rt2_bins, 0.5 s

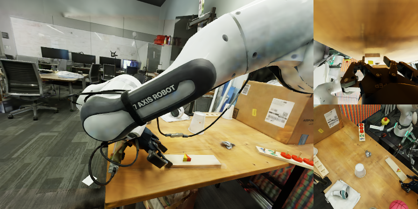R 438 351 17, -10 -78 -62, 99 -13 1, 68. Camera 91 535 330, 91 -30 -29, -28 -95 13

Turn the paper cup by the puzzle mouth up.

0 160 88 152 132 127 133 2
